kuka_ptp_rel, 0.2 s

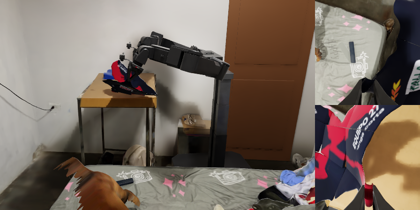R joints -109 26 87 -106 -101 -64 70, 482 -63 208, 48 16 -86, 29 -96 -2, 9. L joints 114 -50 -100 100 98 58 -70, 522 297 198, 49 7 -87, 15 -99 1, 14. Camera 530 1783 585, -10 -93 -34, -99 11 0

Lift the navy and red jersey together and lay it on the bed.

R: PTP_REL {A1 -0.16, A2 -3.39, A3 -0.05, A4 0.56, A5 -2.09, A6 -2.49, A7 -1.74}
R: GRIP(0.0)
L: PTP_REL {A1 0.12, A2 -3.75, A3 -0.29, A4 1.03, A5 -0.40, A6 -3.21, A7 0.19}
L: GRIP(0.0)
